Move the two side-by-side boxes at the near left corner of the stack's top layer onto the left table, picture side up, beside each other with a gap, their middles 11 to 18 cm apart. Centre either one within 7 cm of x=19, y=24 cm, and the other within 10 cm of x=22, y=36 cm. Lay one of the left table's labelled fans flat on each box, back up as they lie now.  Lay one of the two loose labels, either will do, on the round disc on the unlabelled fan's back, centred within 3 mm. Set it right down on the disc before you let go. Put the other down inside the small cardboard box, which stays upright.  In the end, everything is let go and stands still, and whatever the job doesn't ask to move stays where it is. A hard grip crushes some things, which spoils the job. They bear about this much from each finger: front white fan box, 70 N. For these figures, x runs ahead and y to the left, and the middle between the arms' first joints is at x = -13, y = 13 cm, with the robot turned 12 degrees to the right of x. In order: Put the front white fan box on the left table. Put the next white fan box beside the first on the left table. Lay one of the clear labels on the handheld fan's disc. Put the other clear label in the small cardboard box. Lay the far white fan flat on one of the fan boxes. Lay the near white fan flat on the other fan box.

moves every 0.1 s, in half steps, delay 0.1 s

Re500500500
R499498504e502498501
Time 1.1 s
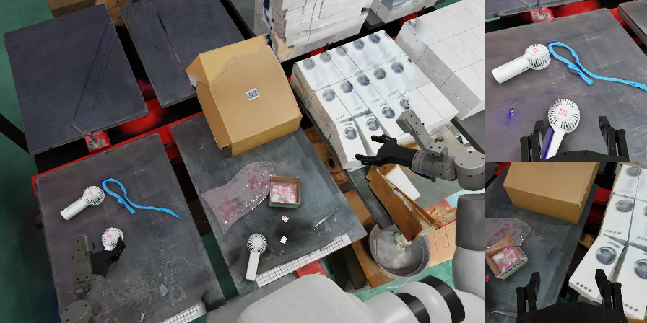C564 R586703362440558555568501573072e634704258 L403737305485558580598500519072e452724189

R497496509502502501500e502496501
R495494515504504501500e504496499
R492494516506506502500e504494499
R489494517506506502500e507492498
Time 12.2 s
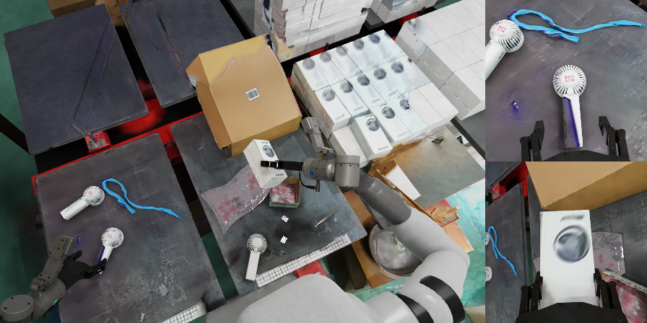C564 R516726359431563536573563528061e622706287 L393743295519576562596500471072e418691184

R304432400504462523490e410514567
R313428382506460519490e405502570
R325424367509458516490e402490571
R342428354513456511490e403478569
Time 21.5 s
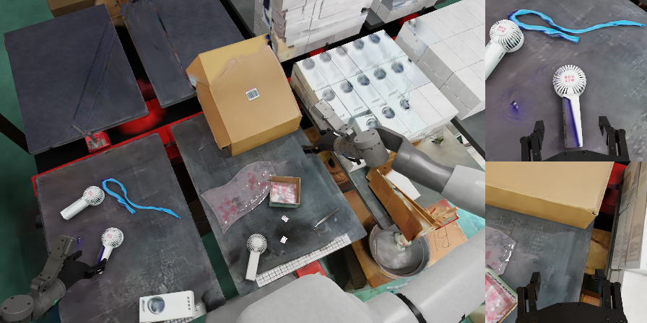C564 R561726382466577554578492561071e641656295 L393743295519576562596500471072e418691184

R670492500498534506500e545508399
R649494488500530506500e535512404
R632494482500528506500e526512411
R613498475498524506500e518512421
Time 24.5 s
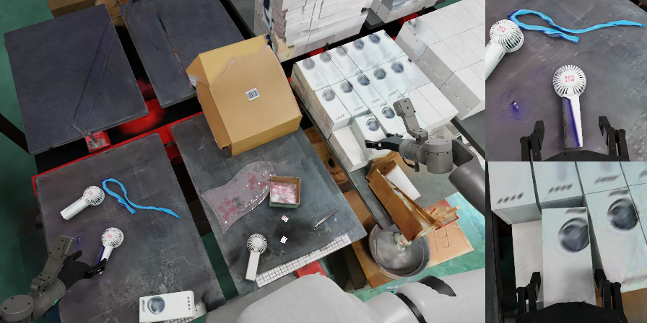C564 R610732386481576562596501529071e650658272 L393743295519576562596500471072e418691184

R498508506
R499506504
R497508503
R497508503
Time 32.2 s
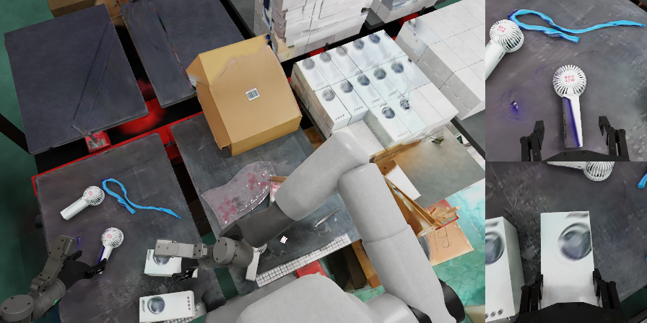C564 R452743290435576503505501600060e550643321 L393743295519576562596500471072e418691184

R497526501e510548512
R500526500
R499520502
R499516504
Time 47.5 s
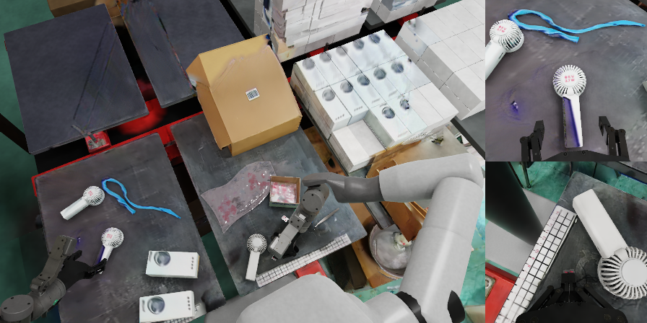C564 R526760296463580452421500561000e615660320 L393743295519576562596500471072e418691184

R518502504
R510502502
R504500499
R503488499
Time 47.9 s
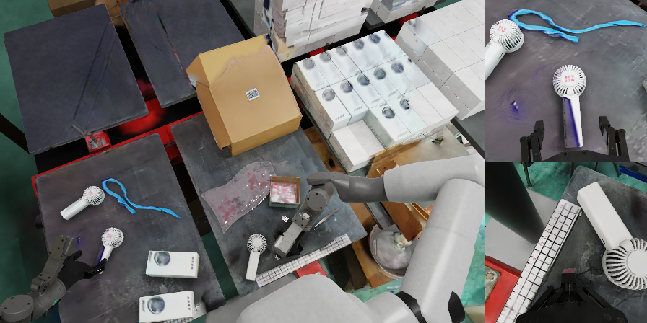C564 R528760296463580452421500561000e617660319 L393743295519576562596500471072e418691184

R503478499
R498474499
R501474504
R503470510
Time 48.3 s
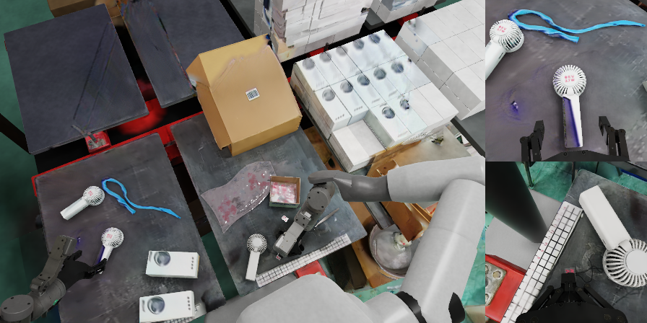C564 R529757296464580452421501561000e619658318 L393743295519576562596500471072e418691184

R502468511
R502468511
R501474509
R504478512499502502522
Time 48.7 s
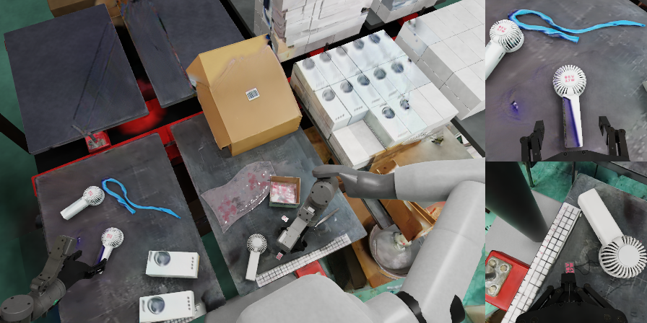C564 R531752298464580452421501561000e621656316 L393743295519576562596500471072e418691184

R509478516499502502522
R512478519500500500517
R505486515
R499492508
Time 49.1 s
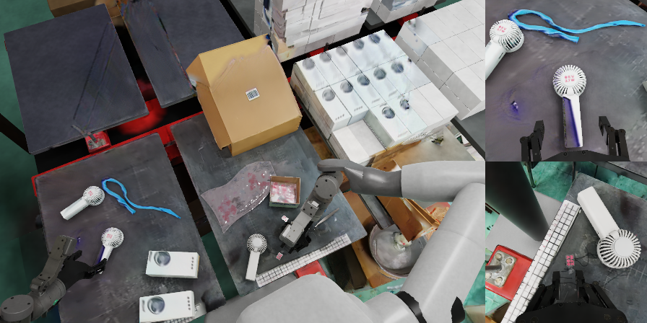C564 R533748300464580452421501561021e624655314 L393743295519576562596500471072e418691184

R497496503
R497496503
R497498501
R497498501
hold
R493506495505500498500
R491514490510498495500
R490516481512494491500
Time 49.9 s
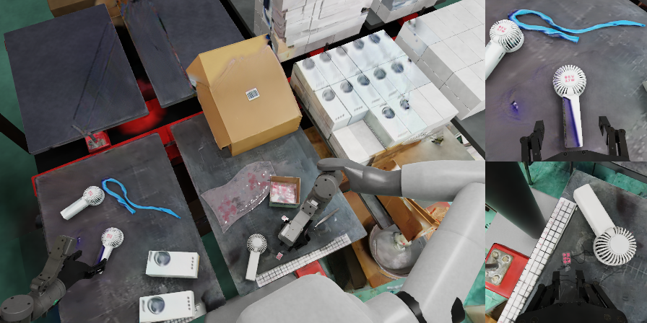C564 R532749301464581454421500562021e623655315 L393743295519576562596500471072e418691184

R492518482510494491500
R492512487506496494500
R494512487506498494500
R494514487508496495500
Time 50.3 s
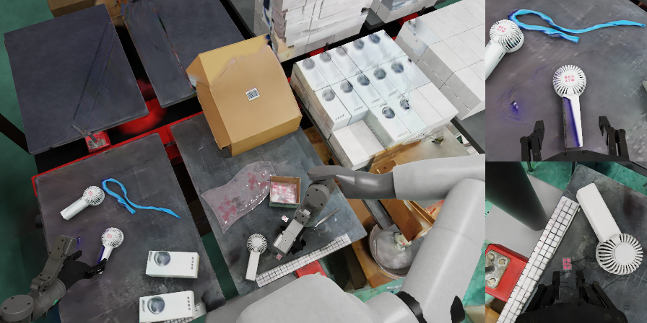C564 R530751299470586459420501560021e619654317 L393743295519576562596500471072e418691184

R495514485508496495500
R498510489504498495500
R498510489503498497500
R497512490504498495500
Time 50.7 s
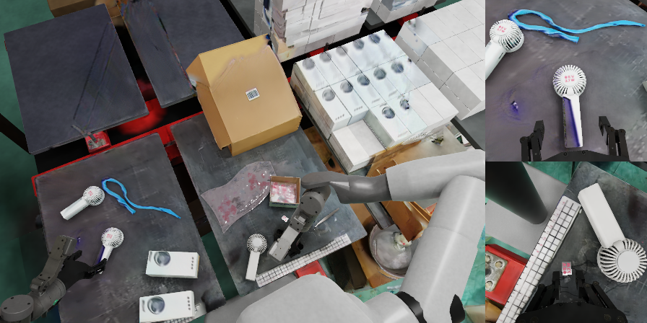C564 R529754298473589463419500559021e616654319 L393743295519576562596500471072e418691184

R498512489504496495500
R497510490504496495500
R499510491
R499510491503498499500
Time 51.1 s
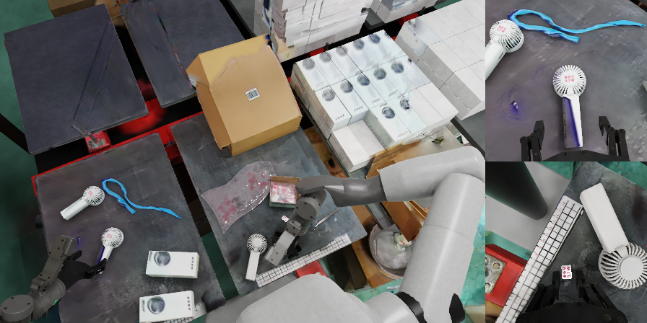C564 R528755297477591465418501558021e613655321 L393743295519576562596500471072e418691184

R500510494
R501510492501500498500
R500510494
R500510494501498498500
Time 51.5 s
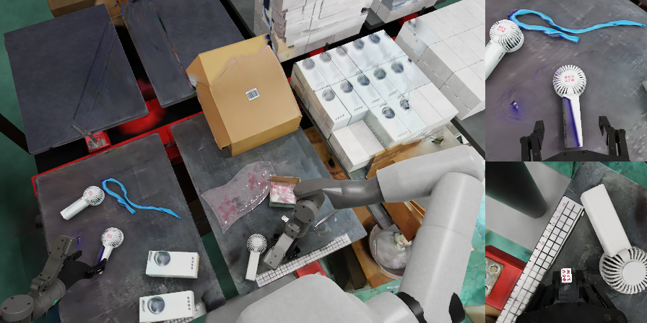C564 R528757296477592467418500558021e612655322 L393743295519576562596500471072e418691184

R501512496
R501510498501500498500
R503508497
R503508497
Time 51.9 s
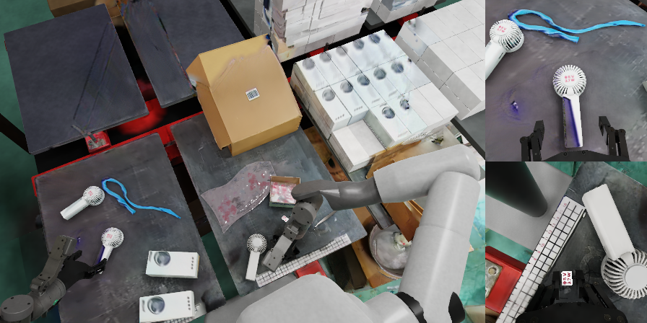C564 R527758295478592467418501557021e611656322 L393743295519576562596500471072e418691184

R503510497
R501510498
R501508498
R503508499
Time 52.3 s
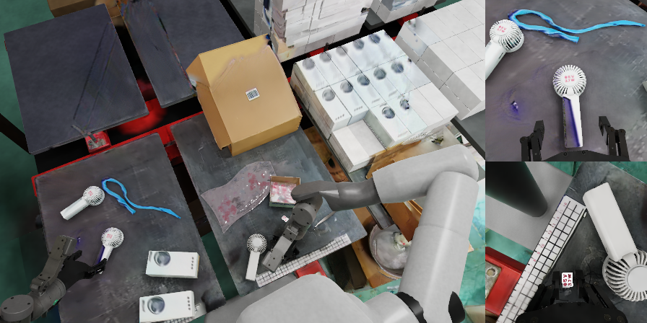C564 R527760295478592467418501557021e610656322 L393743295519576562596500471072e418691184

R503506499
R503506499
R503506499
R503506499
R503506497
R503506497
R503506499
R503506499
R503506499
R503506497
R503506497
R503506499
R503506499
R503506497501500498492
R503506497501500498492
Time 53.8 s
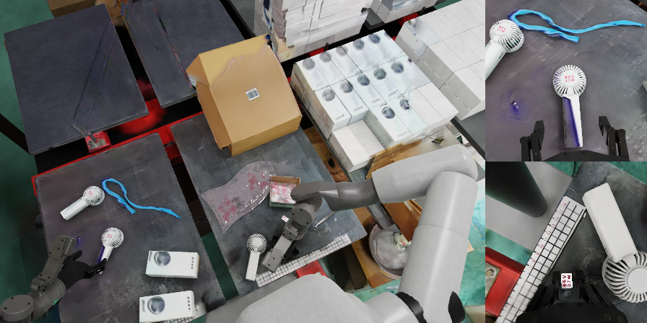C564 R527760295478592467418501557020e610656323 L393743295519576562596500471072e418691184

R503504499501500498494
R504504499
R503504499
R503502499
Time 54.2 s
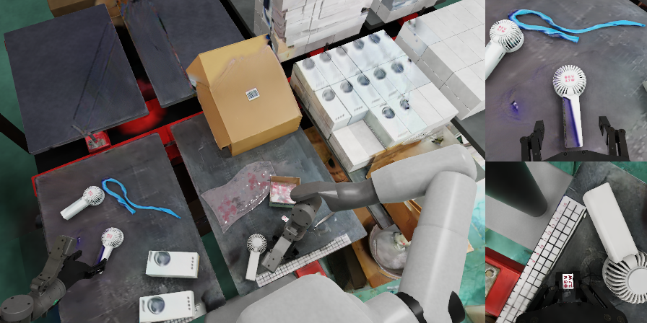C564 R527760295478592468418501557013e610656323 L393743295519576562596500471072e418691184

R503502499
R503490499
R503478499
R500480500
R497478501
R500472500
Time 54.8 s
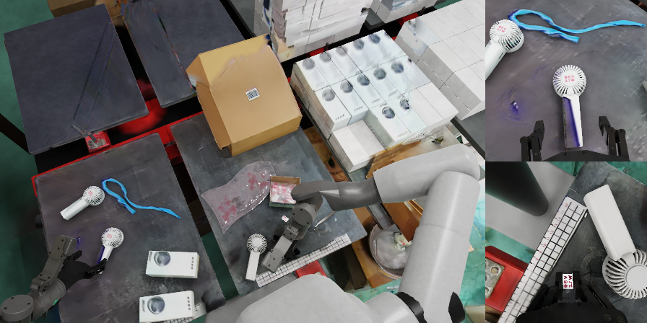C564 R528758295479592467418502557013e611655322 L393743295519576562596500471072e418691184

R497466501
R497466501
R497478501
R497478501
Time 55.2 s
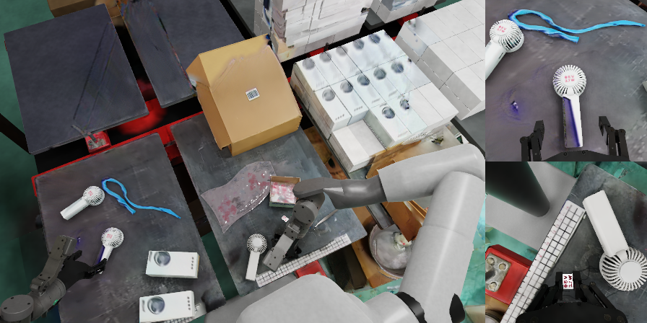C564 R528752295479592467418502557013e612653321 L393743295519576562596500471072e418691184

R498472499
R497472501
R497484501
R497494501
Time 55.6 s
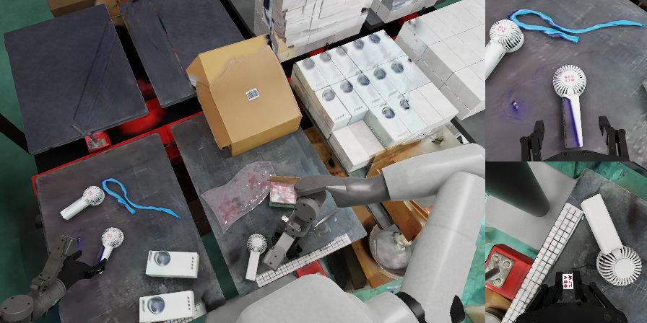C564 R528748295479592468418501557013e614652320 L393743295519576562596500471072e418691184

hold
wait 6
R480498503488510509500e507512498
R434496525466532530500e518538492
R405492568454554545500e524556485
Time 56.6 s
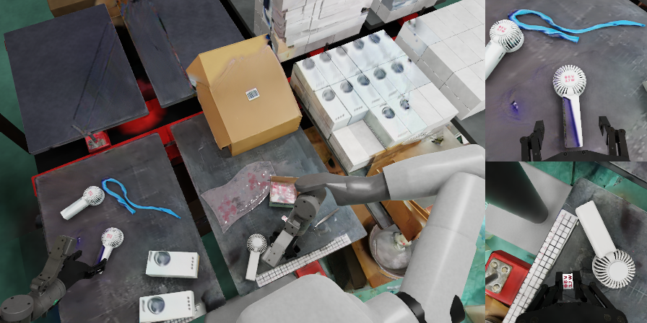C564 R523746295471588462421500561013e614653320 L393743295519576562596500471072e418691184

R430496581464552536500e522548487
R474504548484526515500e512524491
R498506512497506503500
hold
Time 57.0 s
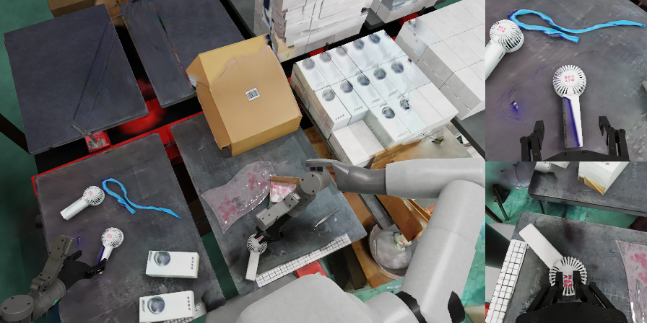C564 R512745306444571457439501579013e618660318 L393743295519576562596500471072e418691184

hold
hold
R498506499
R495508496
R493508495
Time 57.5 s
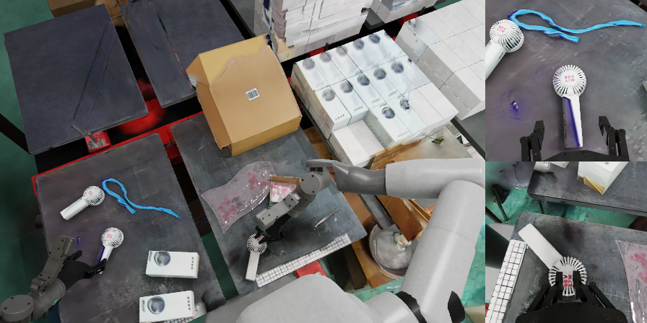C564 R511746306444571457439500580013e618660318 L393743295519576562596500471072e418691184

R495506496
R495506496
R496506499
R499508497
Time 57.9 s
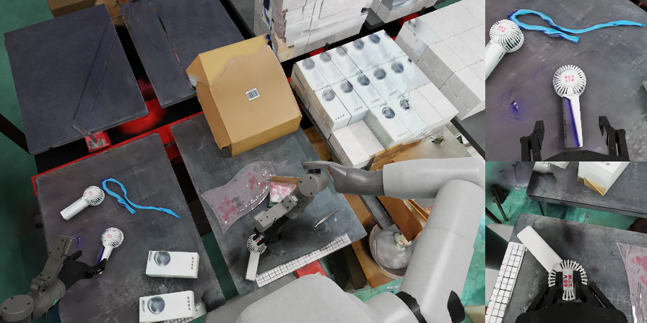C564 R510747305444571457439500580013e617661319 L393743295519576562596500471072e418691184

R498510499
R499510497
R498510499
R498510499
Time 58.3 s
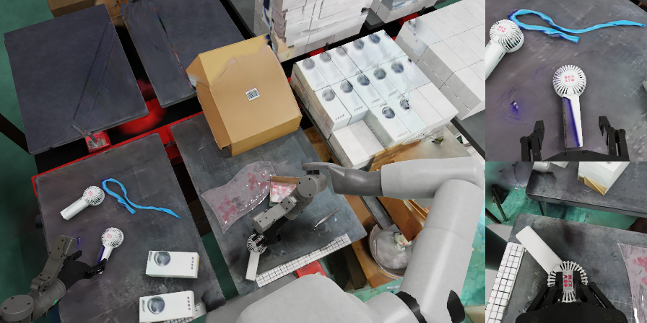C564 R510748305444571457439500580013e616662319 L393743295519576562596500471072e418691184

R500508500
R501508498
R503508499
R503508499
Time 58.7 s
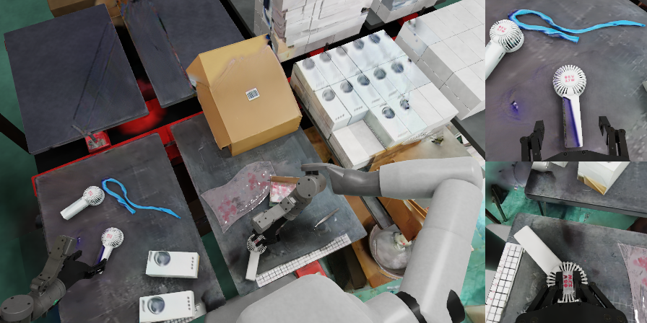C564 R509749305444571457439500580013e615662319 L393743295519576562596500471072e418691184

R503508499
R502506501
hold
hold
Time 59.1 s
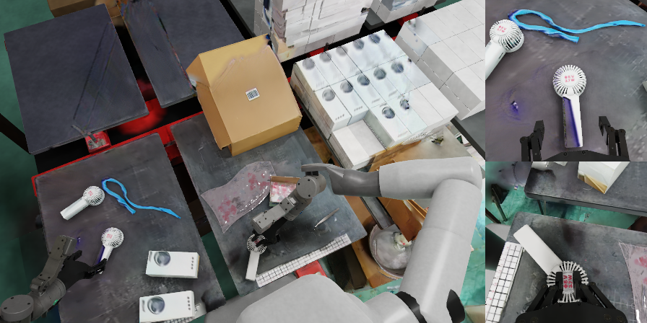C564 R510749305444571457439500580013e615662319 L393743295519576562596500471072e418691184

hold
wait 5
R500498500500500500506
R500498500500500500506
hold
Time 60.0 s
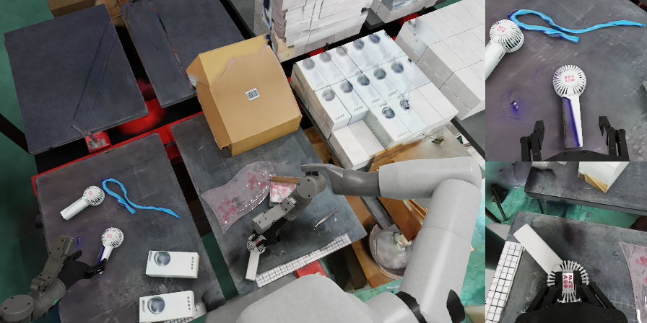C564 R510750305444571457439500580016e615662320 L393743295519576562596500471072e418691184

hold
R501488498
R500476500
R502468505500500500506
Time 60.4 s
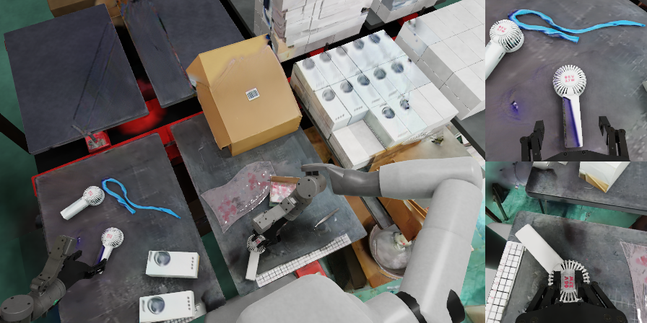C564 R510749304445571457439501579018e616662319 L393743295519576562596500471072e418691184

R504468508500502500506
R504476508
R501486503
R497494501
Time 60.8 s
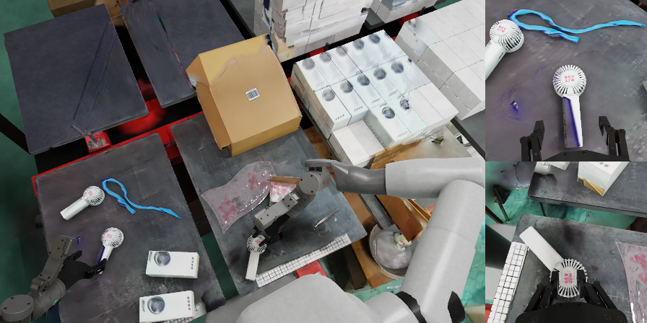C564 R511744305445571457440501580024e618660318 L393743295519576562596500471072e418691184

R497496501
R497496501
R497496501
R497496501
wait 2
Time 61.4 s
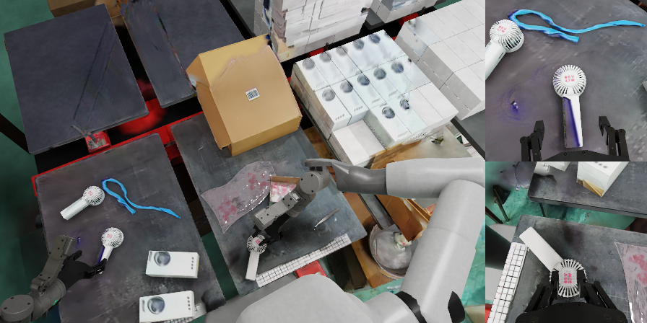C564 R511744306444571457440501580024e618660318 L393743295519576562596500471072e418691184

hold
R497506497499500502476
R495510496499500502476
R498514495500500500486
R498514495
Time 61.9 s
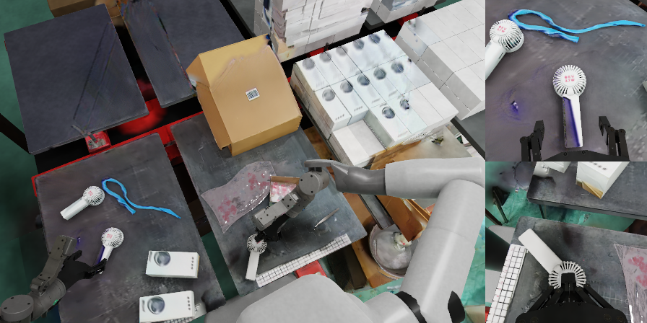C564 R510744305444571457440500580000e617660318 L393743295519576562596500471072e418691184

R498514495
R499514496
R499512496
R499510497
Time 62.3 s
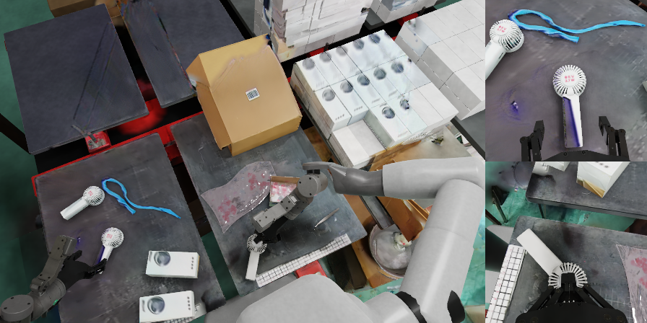C564 R510746305444571457440500580000e616661319 L393743295519576562596500471072e418691184

R499510497
R501512498
R501512498
R501510498
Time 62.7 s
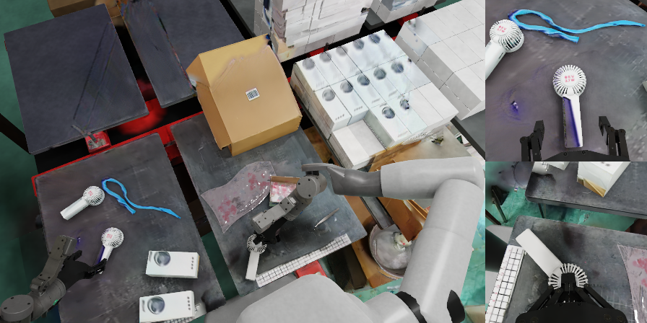C564 R509748304444571457440500580000e616662319 L393743295519576562596500471072e418691184

R499510497
R499510497
R501510498
R501510498
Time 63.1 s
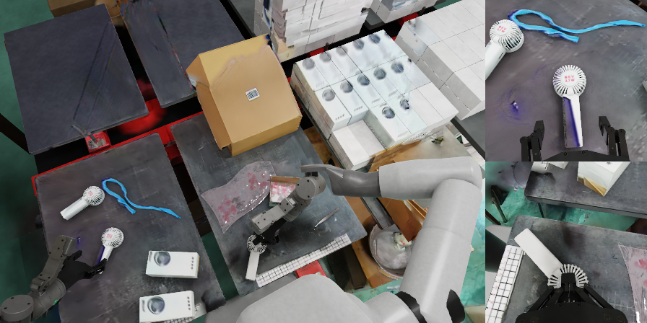C564 R509749304444571457440500580000e615662320 L393743295519576562596500471072e418691184

R501510498
R501510498
R501512498
R503510499
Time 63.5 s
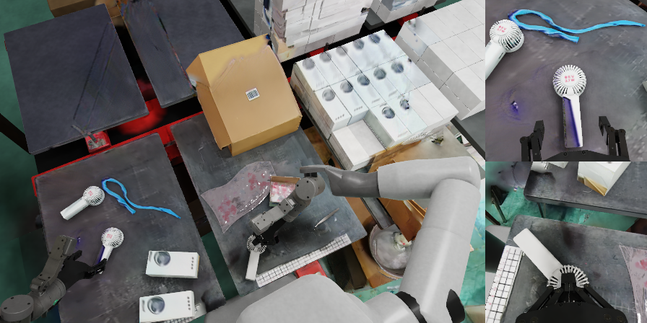C564 R508750304443571457440500580000e615663320 L393743295519576562596500471072e418691184

R504508499
R504508499
R504508499
R504508499
R504506499
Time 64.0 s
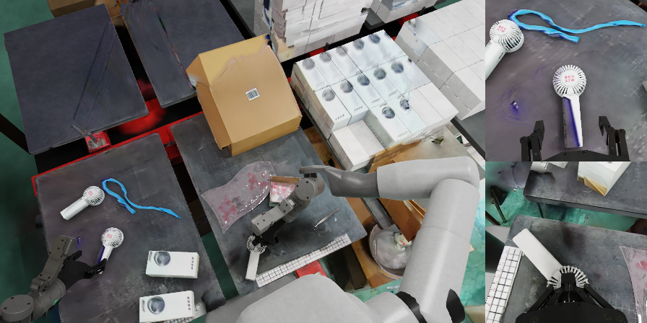C564 R508750304443571457440500580000e614663320 L393743295519576562596500471072e418691184

R503504499
hold
hold
R502492501
R502484501
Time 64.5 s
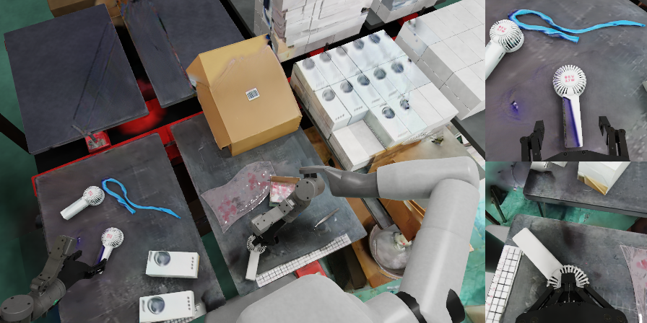C564 R508750304444571457440500580000e615663320 L393743295519576562596500471072e418691184

R507474505
R507468509
R503474510
R504476512501500503522
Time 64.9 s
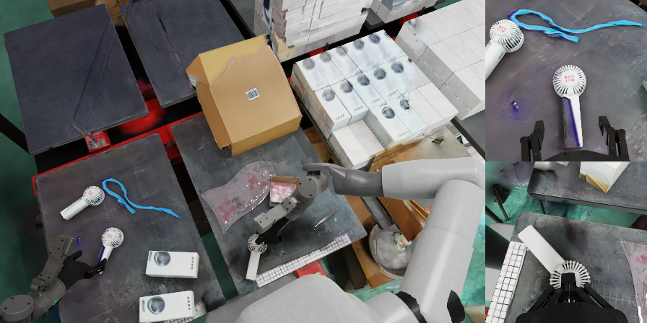C564 R511748305445571457440501580000e617661319 L393743295519576562596500471072e418691184

R510474514501498503522
R513472517501500503517
R509476516
R501482509
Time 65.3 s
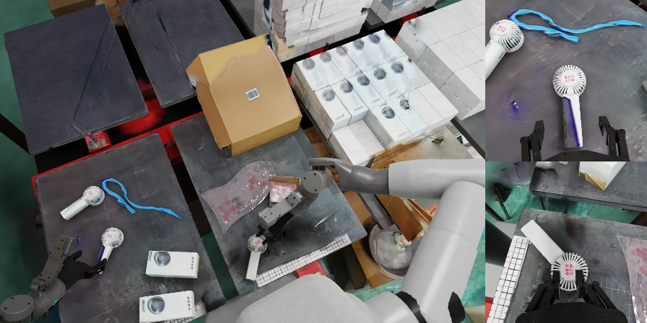C564 R514745307445572457440502580021e619660317 L393743295519576562596500471072e418691184

R495488502
R493490502
R493490502
R493490502
R493490502
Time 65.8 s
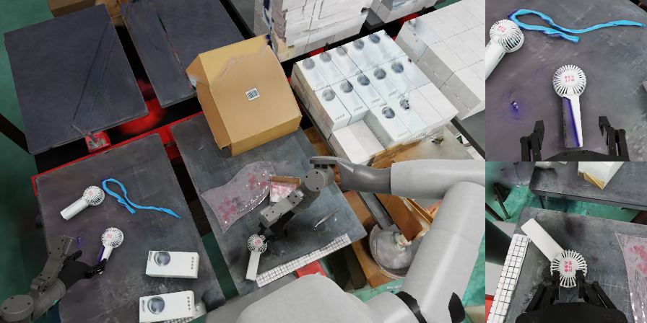C564 R515744308445572457440501580021e620659317 L393743295519576562596500471072e418691184

R496492501
R498496499
hold
hold
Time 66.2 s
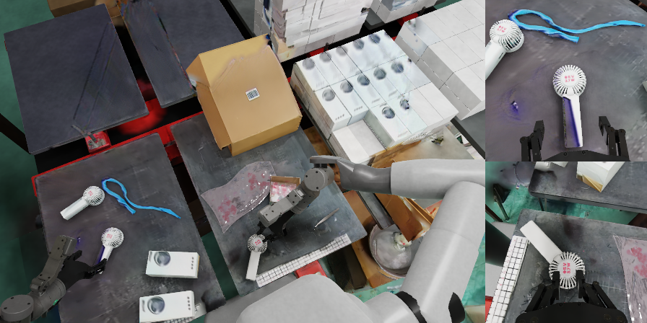C564 R514743308444571457440501580021e620659317 L393743295519576562596500471072e418691184

hold
R512504509506494496500e497492501
R542512532519482481500e491474507
R576518566536472466500e483454511
R596510600545470459500e480440510
R595496609542476460500e483440507
